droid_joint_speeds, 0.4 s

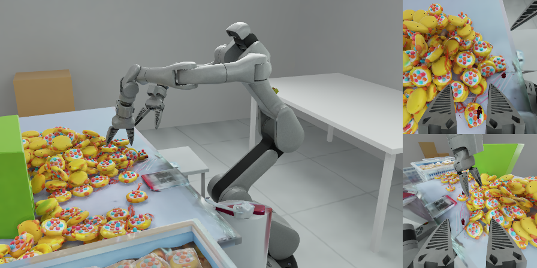R joints -106 -51 51 -126 36 -30 53, 387 -320 177, 52 56 -64, 73 -68 0, 117. L joints -39 3 96 -71 -55 56 -32, 552 -184 148, 13 -35 -93, -99 -7 -12, 108. Base. Camera 828 1662 862, -33 -88 -34, -93 36 0

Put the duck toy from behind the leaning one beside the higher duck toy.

[0.00, 0.00, 0.00, 0.00, 0.00, 0.00, 0.00, 0.01, 0.05, -0.15, 0.05, 0.19, 0.06, -0.09, -0.05, 0.09, 0.000, 0.000, 0.000]
